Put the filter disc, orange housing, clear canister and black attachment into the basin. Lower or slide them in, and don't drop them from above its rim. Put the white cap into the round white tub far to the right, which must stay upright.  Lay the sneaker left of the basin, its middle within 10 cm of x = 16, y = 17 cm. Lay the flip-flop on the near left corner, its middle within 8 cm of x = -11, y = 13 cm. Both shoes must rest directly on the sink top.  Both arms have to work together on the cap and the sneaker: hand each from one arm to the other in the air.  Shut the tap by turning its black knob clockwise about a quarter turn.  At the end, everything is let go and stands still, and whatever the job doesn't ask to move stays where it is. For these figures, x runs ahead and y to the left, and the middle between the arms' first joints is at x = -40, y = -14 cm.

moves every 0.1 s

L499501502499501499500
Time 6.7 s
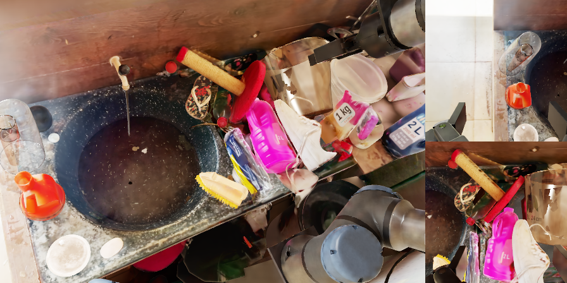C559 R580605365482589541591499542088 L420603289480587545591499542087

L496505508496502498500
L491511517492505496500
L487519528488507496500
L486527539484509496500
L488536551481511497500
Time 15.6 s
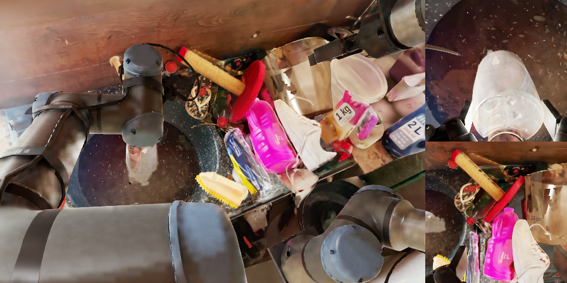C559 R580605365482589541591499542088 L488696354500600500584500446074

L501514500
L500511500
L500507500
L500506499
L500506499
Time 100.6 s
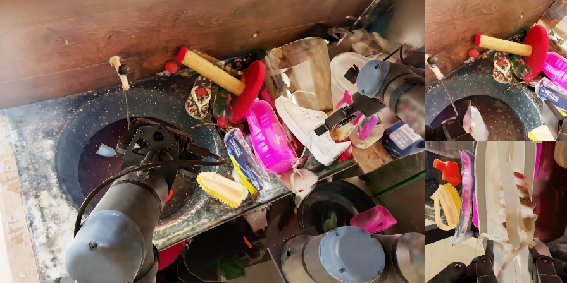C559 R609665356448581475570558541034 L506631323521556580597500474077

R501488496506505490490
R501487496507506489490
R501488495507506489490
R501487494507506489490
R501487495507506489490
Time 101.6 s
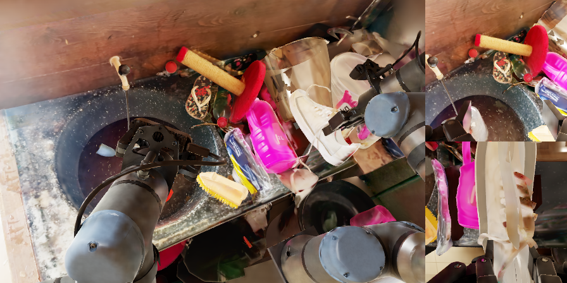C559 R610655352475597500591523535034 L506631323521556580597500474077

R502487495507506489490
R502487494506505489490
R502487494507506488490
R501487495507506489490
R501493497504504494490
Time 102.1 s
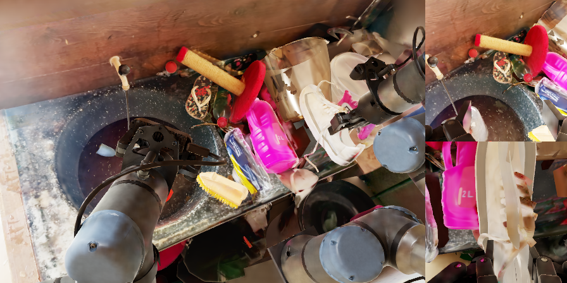C559 R611648349495599513596501527034 L506631323521556580597500474077

R500498499
hold
hold
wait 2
R498499502
R493497504500501500490
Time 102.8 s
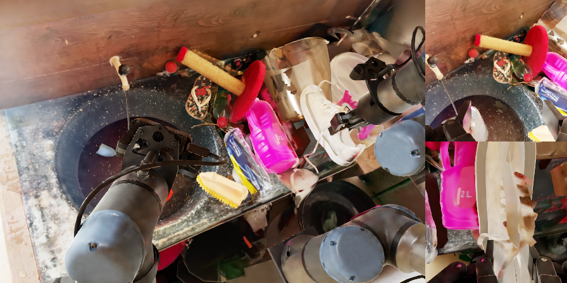C559 R611648349496599513596501526034 L506631323521556580597500474077

R484495508500503501490
R475494512500506501490
R467493516499507502490
R459491518499509502490
R451490518498510503490
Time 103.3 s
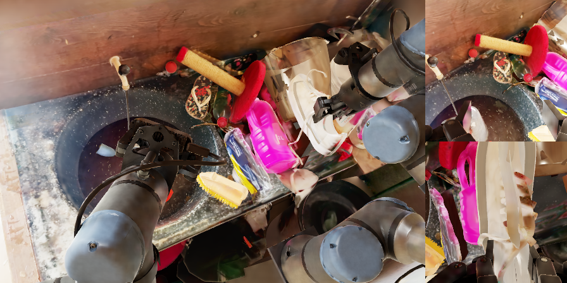C559 R597645355495599512599503516034 L506631323521556580597500474077

R443491516498511503490
R437491515498511503490
R431492512498512502490
R426493508498513502490
R424495503497513502490
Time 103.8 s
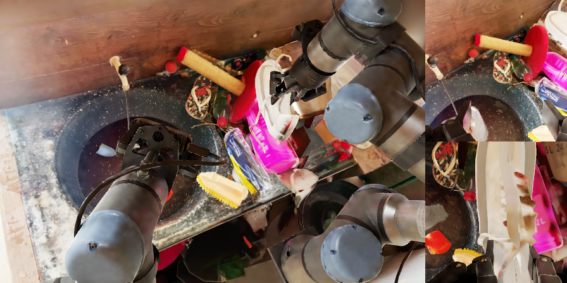C559 R567641360493599510600507497034 L506631323521556580597500474077

R422496498497513503490
R422497493497513502490
R424498488498512502490
R428499484498511502490
R433501482498510502490
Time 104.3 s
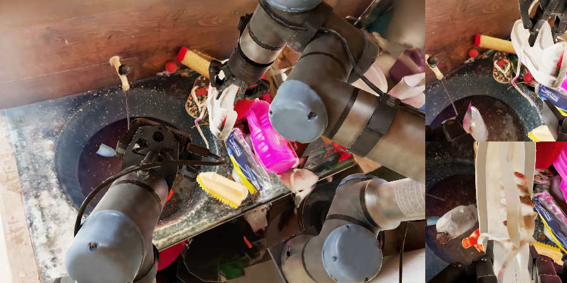C559 R533641356491599507597510478034 L506631323521556580597500474077

R440502480498510501490
R448502480498509501490
R458501482498507500490
R469501486499505500490
R481501491
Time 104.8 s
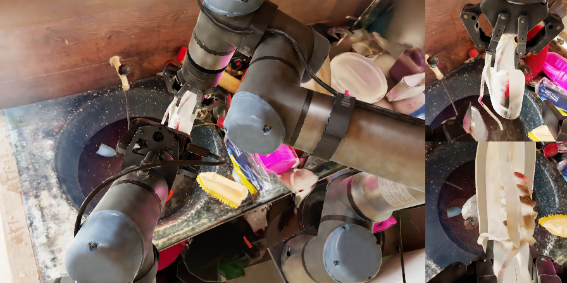C559 R512641348491599505594510466034 L506631323521556580597500474077

R493501496
R498500500
hold
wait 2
L502502506
L504504511499500502500
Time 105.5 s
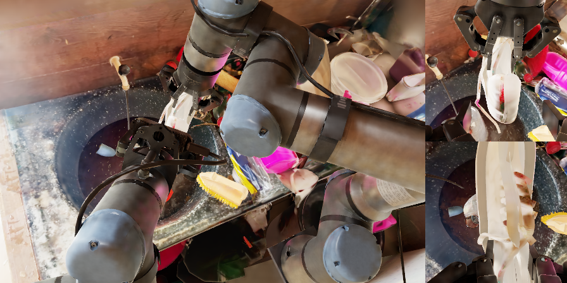C559 R511642347491599506593510466034 L506632324521556580597501474077

L505505515
L504504513499500503500
L503506512
L503506512
L503507512
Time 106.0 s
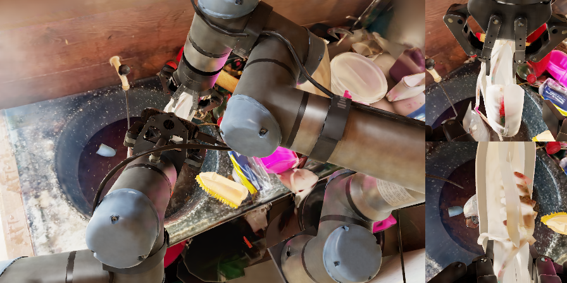C559 R511642347491599506593510466034 L508635329520558579596503474077

L503505511
L502504508
L501503507
L501504507
L502504507
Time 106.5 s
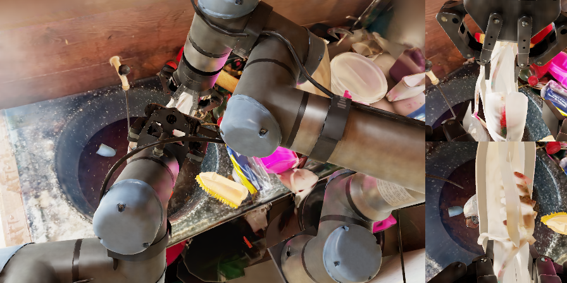C559 R511642347491599506593510466034 L509637333520558579596503474077

L502504507
L502502506
L501502506
L501502505
L501502505
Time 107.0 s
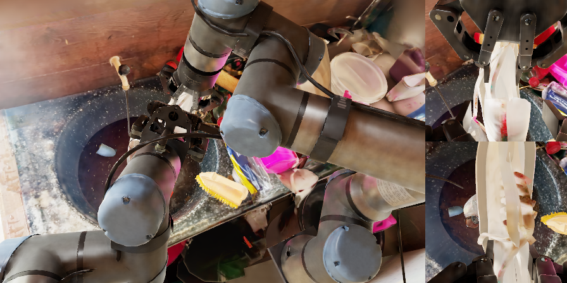C559 R511642347491599506593510466034 L510639336520558579596503474077

L501501503
L501500503
L500501503
L501501504
L500501503
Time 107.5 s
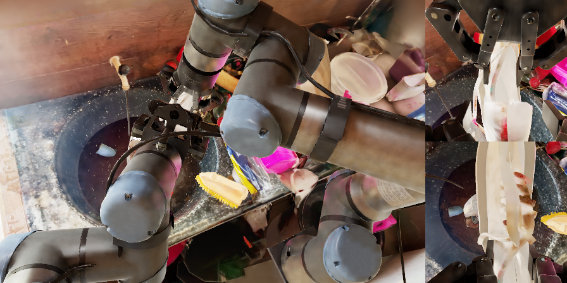C559 R511642347491599506593510466034 L510640337520558579596503474077

L501501503
L500501503
L500501503
L500500502
L501500502
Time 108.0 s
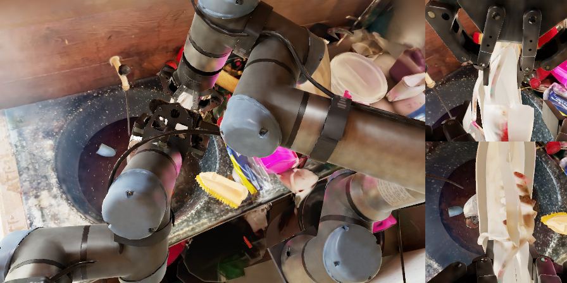C559 R511642347491599506593510466034 L510641338520558579596503474077

L501500503
L501501503
L500501503
L500501502
L500501503
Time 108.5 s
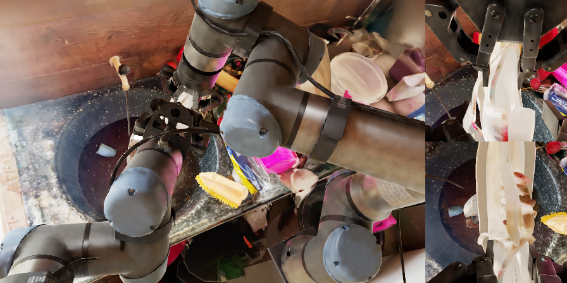C559 R511642347491599506593510466034 L511641339520558579596503474077

L500500502
L501499502500500500460
L500499500500500500460
L500499500500500500460
L500499500501500500460
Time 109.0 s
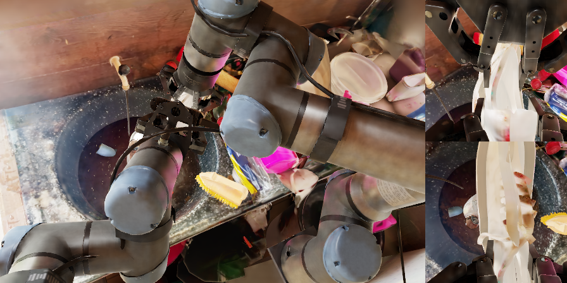C559 R511642347491599506593510466034 L510641340519558579597503474049

L501499500500500500460
L501499500500500500460
L500500500500500500460
hold
hold
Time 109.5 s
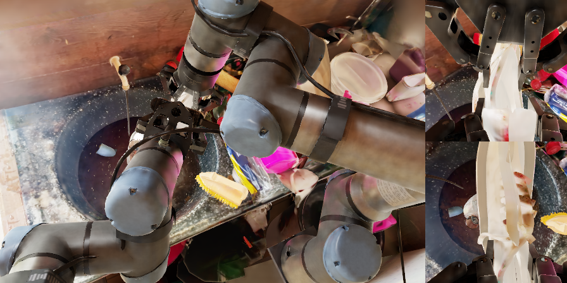C559 R511642347491599506593510466034 L511641340519558579597503474049

hold
hold
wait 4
R500500499499500501540
R500500499499500501540
R499500499500500500540
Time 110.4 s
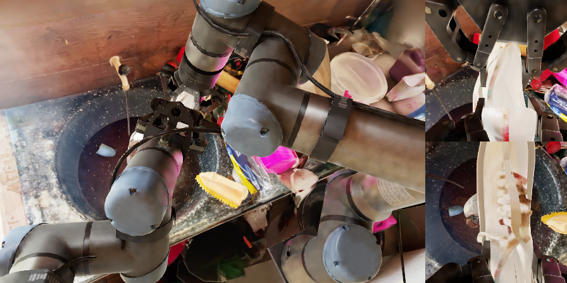C559 R511642347491599505593511466048 L510641340519558579597503474048

R499500500500500500538
R499500500500500500526
R501500501500500500513
hold
hold
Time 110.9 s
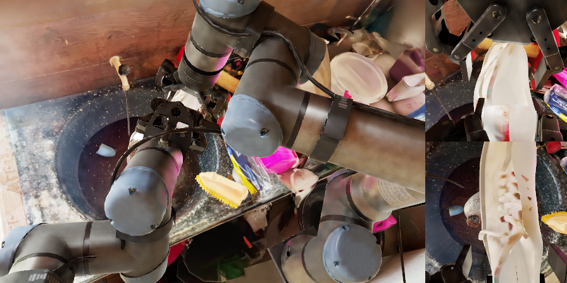C559 R511641347491599505593511466080 L511641340520558579597503474049

hold
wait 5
R500494500
R500488500
R499483500
R499488500
